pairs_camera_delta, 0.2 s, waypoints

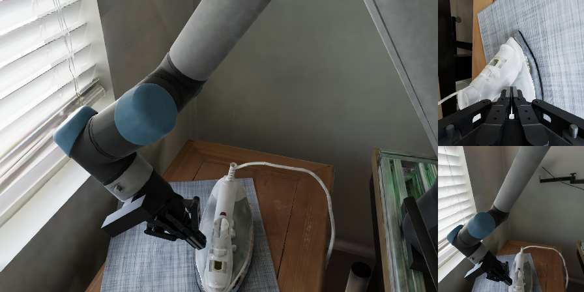R -41 169 678, 62 69 38, -78 45 44, 1. Camera 621, 0 -81 -58

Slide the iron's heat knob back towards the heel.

position x=+4 y=-1 z=+5 rotation rx=-0.4 ry=+0.7 rz=-0.4 grip=-1
